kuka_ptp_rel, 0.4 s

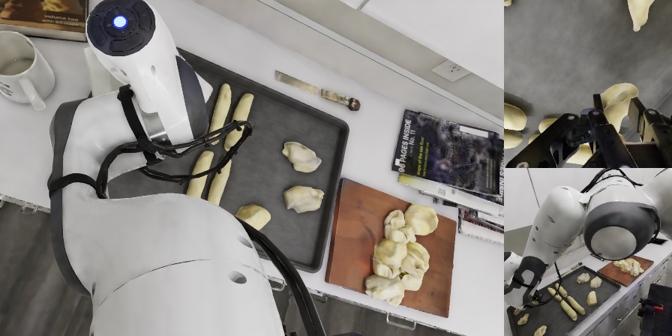R joints 35 50 -25 -89 3 141 97, 723 135 79, 18 -24 -96, 98 15 14, 31. Camera 449 200 724, 19 -32 -93, -7 -95 32

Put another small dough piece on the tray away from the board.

PTP_REL {A1 -0.57, A2 3.57, A3 0.25, A4 2.95, A5 0.12, A6 0.70, A7 0.64}
GRIP(0.0)
